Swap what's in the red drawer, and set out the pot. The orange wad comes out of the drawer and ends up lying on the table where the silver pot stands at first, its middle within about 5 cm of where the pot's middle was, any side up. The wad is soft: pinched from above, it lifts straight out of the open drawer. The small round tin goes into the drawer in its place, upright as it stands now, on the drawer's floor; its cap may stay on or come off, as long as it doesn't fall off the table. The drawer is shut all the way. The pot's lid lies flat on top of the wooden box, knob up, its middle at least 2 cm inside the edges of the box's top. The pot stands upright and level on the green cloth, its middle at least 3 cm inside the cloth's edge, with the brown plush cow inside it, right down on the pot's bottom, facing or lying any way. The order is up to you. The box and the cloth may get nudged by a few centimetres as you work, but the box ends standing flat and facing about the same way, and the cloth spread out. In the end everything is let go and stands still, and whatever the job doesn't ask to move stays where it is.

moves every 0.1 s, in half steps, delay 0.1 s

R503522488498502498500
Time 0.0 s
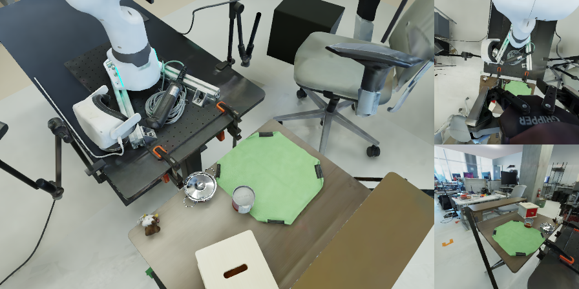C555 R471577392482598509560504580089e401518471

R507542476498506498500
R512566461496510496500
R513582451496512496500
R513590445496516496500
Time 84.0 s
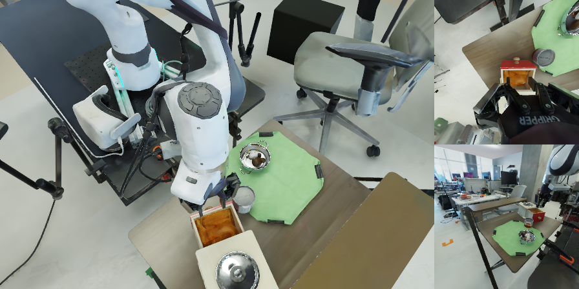C555 R495667313503600491593500536054e453524394

R503518476514500505500
R501512478512500505500
R499510478512500505500
R499508478512500505500
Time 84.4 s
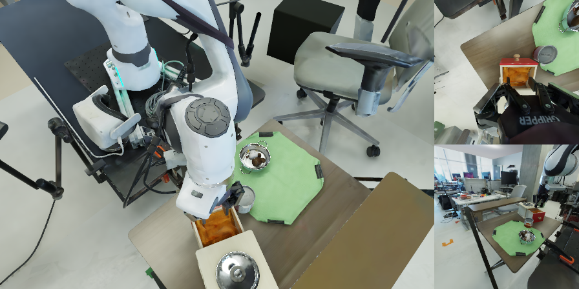C555 R496668310502600495593500537054e454526391

R499508480512500503500
R497508482510502503500
R495508488510502503500
R492508494508502502500
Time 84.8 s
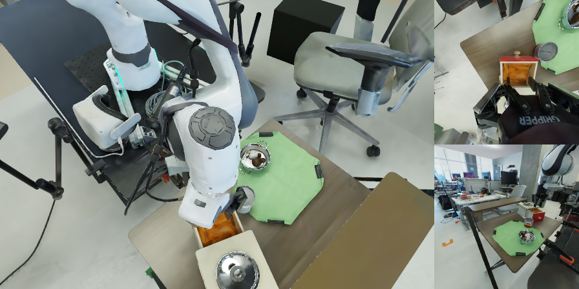C555 R497668308501600497593500537054e454528389

R492506498508500502500
R492506500506500502500
R492506500506500502500
R492504500506502502500
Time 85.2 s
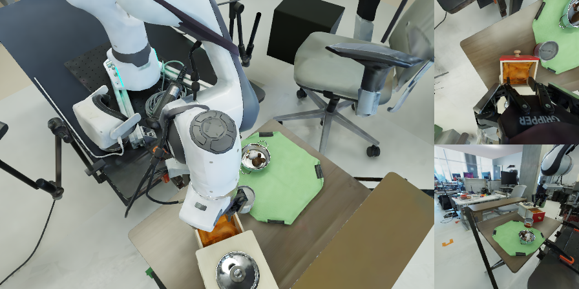C555 R497669307501600498593500537054e454529389

R492504500
R494504498
R496502500
hold
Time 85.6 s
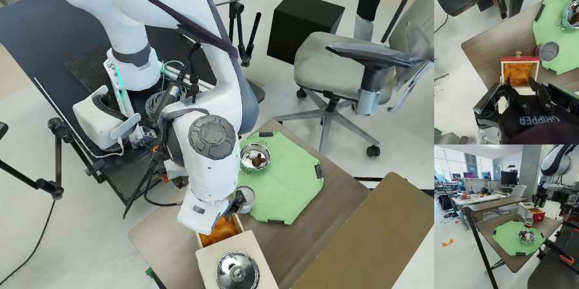C555 R496669307500600500593500536054e454529388

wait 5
R502518494
R507538490
R507538488
R509548488
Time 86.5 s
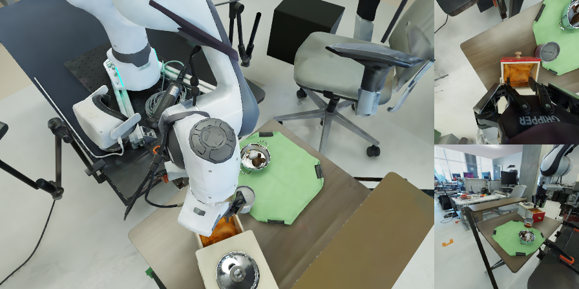C555 R496672307500600501593500536054e455531386

R509548486
R509544486
R509540484
R509528486
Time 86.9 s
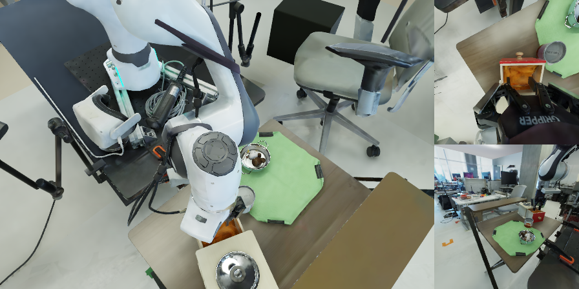C555 R496678307499600503593500536054e456534384

R507524488
R504520492
R502520494494500498500
R502522498
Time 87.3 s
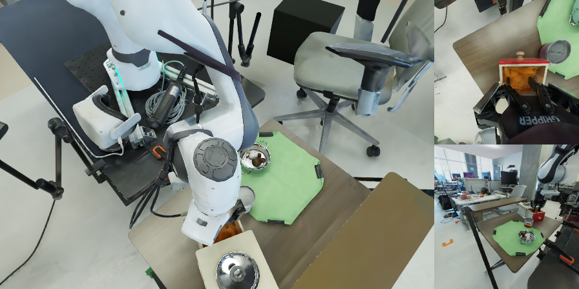C555 R496680307499600503593500536054e457536382

R500522498
R500518498
R500514498
R502508496
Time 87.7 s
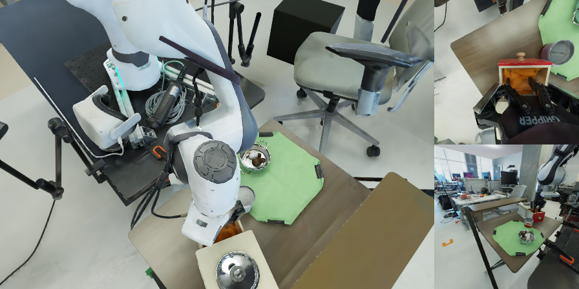C555 R496683308499600503593500536054e457537381

R502506496
R502506496
R502506496
R500506498
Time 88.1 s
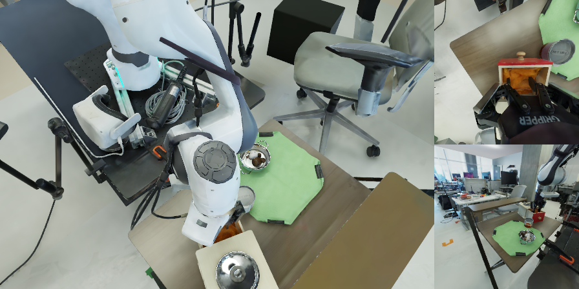C555 R497683307500600502593500536054e457537381

R498504502
R498502504
R498500504
R498500504
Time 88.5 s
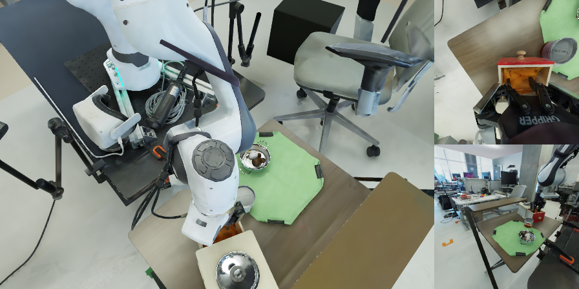C555 R497684307501600500593499536054e457537381

hold
hold
hold
hold
hold
hold
hold
R498496500
R498496500
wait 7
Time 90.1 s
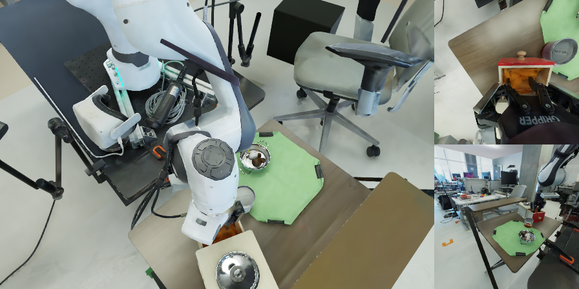C555 R496684307500600500593500536054e457537381

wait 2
R500502502500500500460
R500500502500500500460
R500500500500500500460
R500500500500500500460
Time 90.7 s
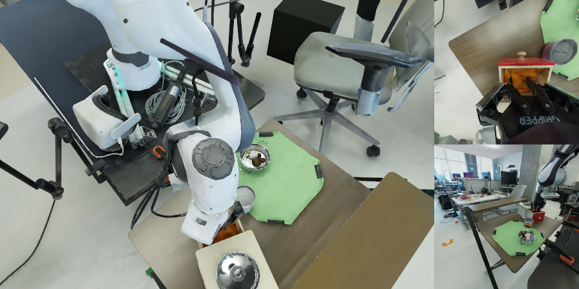C555 R496683307500600500593500536039e457537381

R502502500500500500463
R502502500500500500463
R502502500500500500463
hold
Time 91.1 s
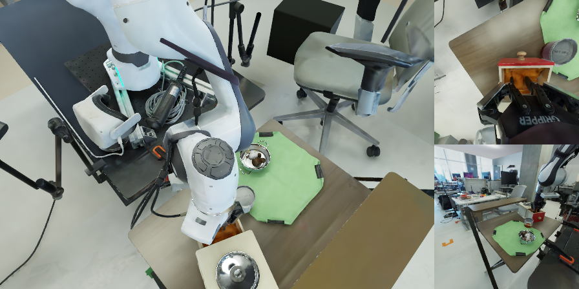C555 R496683307500600500593500536037e457536382

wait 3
R500478500
R500454500
R500416500
R498384502
R498362506
R495352510
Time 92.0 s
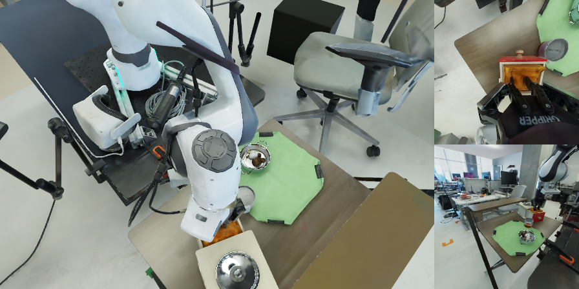C555 R497675306500600499593500536037e456532385

R484378537502494500490
R473408563502486500490
R468440570504484500490
R462466584504478500490
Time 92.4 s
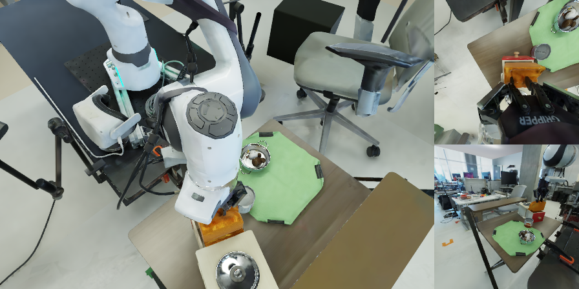C555 R495657310500600499592500538037e451522395

R459478590502472500490
R457486596502468500490
R468486568500474498490
R468486566498474496490
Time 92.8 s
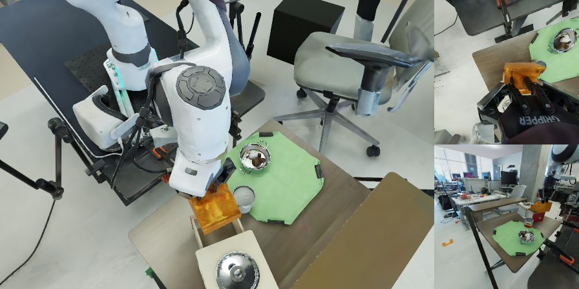C555 R489656323498600502588501548037e447517403

R466488568496472496490
R460490578496468496490
R469490558496474496490
R469508552494478496490
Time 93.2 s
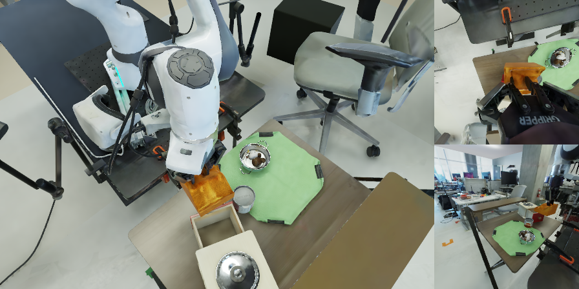C555 R485656333498600503583500556037e445514408

R471526549494478494490
R474538545496478496490
R480560529496482496490
R489572509496488496490
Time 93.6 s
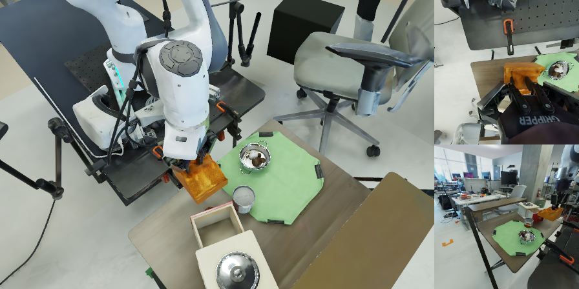C555 R481661342498600502578500562037e443512411

R496582494496492496490
R501588486498494496490
R501584482498494498490
R501574478498494498490
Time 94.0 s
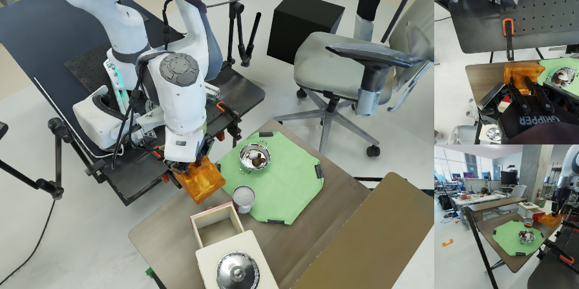C555 R480671345499600501577500564037e446515405

R503562474
R506548470
R508534468
R508528468
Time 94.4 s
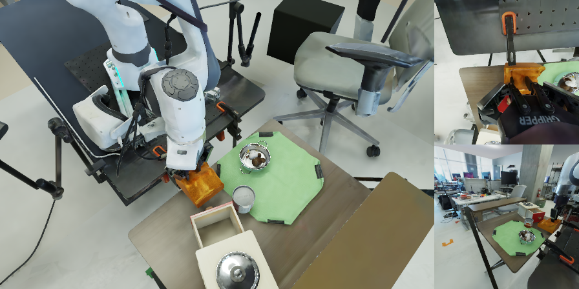C555 R480680346499600502576500565037e449520398

R508524468
R506524470
R505526472
R505526472
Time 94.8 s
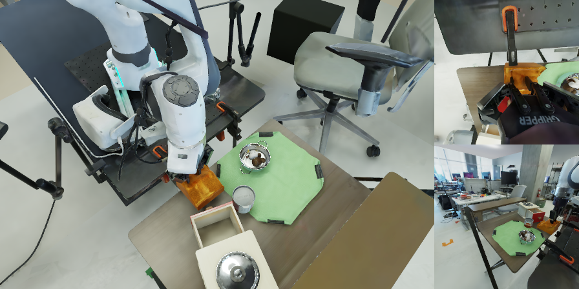C555 R480683345499600502576500565037e450522396

R507526472
R507520472
R507516472
R507510474
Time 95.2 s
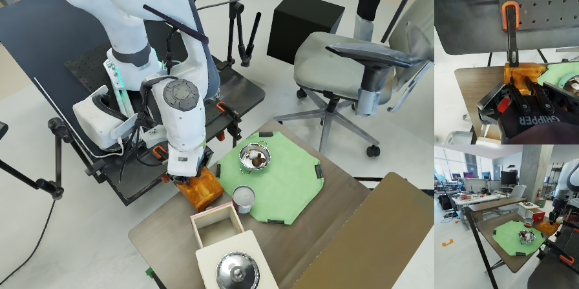C555 R480685345499600502576500565037e451523394

R507508474
R507506474
R507506474
R505506478
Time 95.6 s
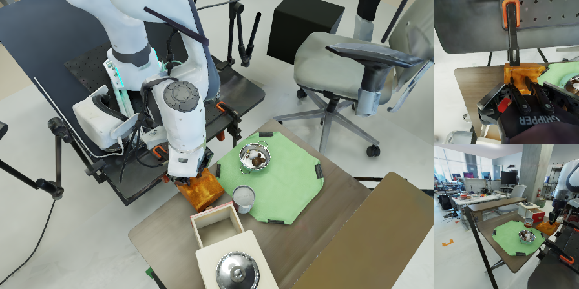C555 R480686344499600501576500565037e452524393

R503506484
R500504492
hold
hold
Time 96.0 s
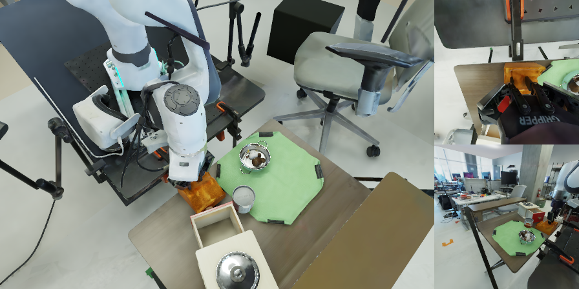C555 R481686342500600500576500565037e452525392

hold
hold
hold
hold
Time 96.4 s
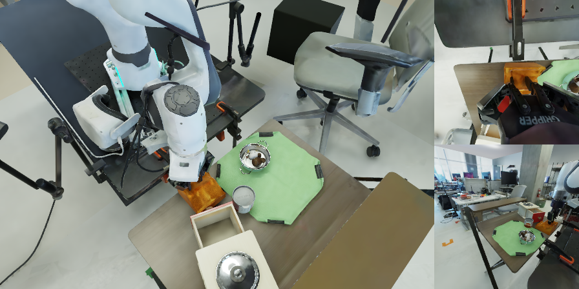C555 R481686342500600500575500566037e452525392

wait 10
R498498502500502500519
R498498502500502500519
R498498502500502500519
R500498502500502500513
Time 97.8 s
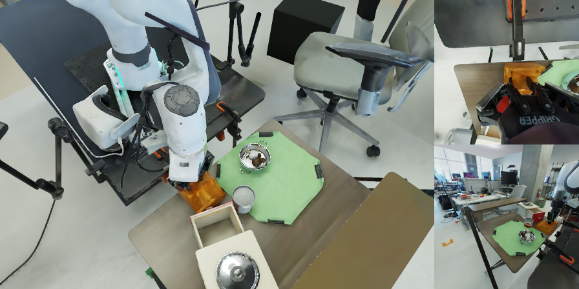C555 R480686342500600500575500566051e452525392

R500498502500500500505
hold
hold
hold
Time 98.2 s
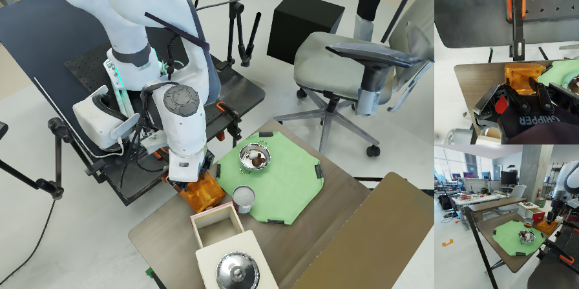C555 R480686342500600500575500566056e452524393

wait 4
R502474502
R502450500
R522438497500508500500
R540434496502516500500
R548450499504530500506
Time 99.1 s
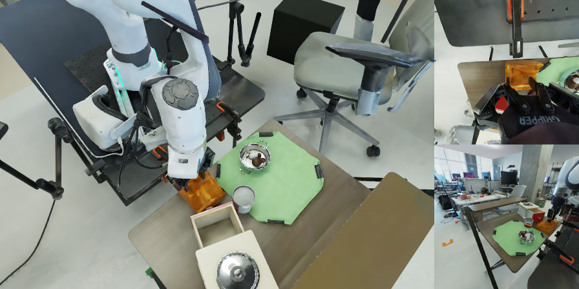C555 R482680340501600498577501564056e451522396

R548470501504542502506
R548486499504552502508
R544498492506556502500
R547502488506558502506
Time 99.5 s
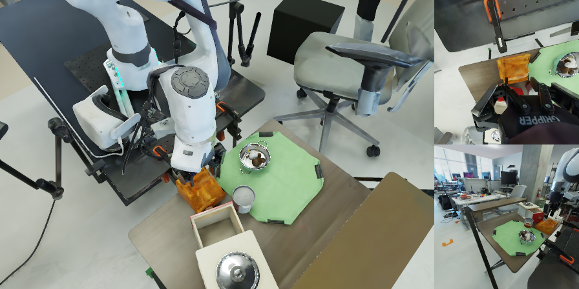C555 R488676341502600498587500549064e451519400

R549504483506558504500
R553508481506558504507
R557512479504558504500
R559516479504558504507
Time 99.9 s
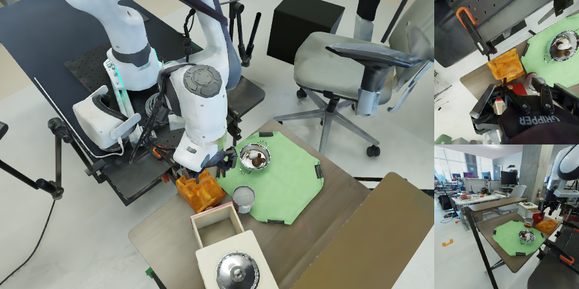C555 R494674340502600498597499523071e454520402

R559518479506558504500
R561520479506558504506
R561518477506558504500
R561518477506558504507
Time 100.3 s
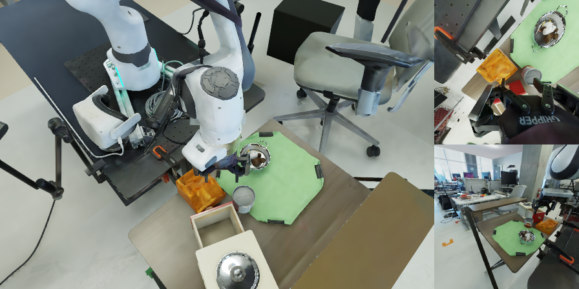C555 R502674338502600498600498496078e459521402

R557518479506554504500
R545518482506542506500
R539520484504536506500
R533518486504532506500
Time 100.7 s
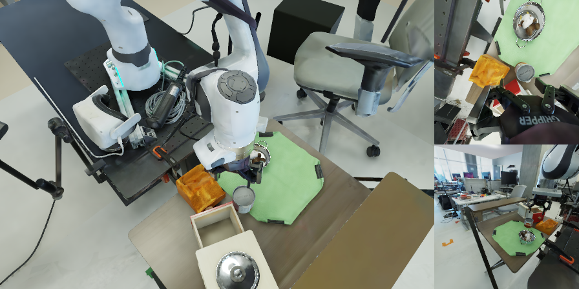C555 R509674336502600498596497472084e463524402

R531518486504528504500
R529518487506526504500
R525516489506522504500
R525516489506522506505
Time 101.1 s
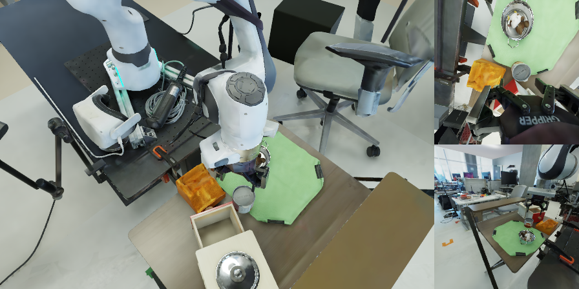C555 R512674335502600498592497460084e466525402

R525516489504522506505
R522516491504518506500
R518516493504512504500
R514516495504508504500
